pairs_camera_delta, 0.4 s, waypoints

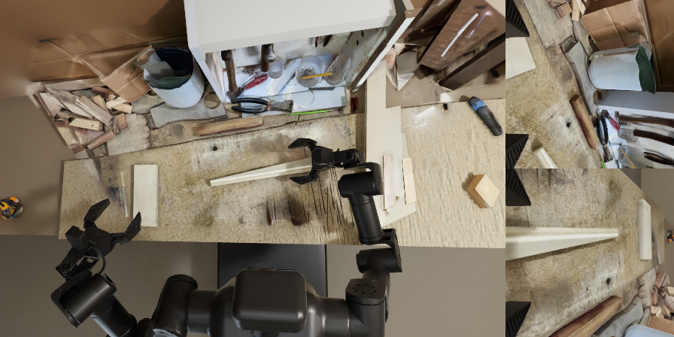R 127 -18 1142, -76 11 64, -3 -99 13, 108. L -406 113 995, 33 -69 64, 93 36 -10, 108. Camera 1201, -7 -11 -99

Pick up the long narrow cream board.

R: position x=-63 y=+28 z=+4 rotation rx=+0.3 ry=-2.3 rz=-8.7 grip=-1
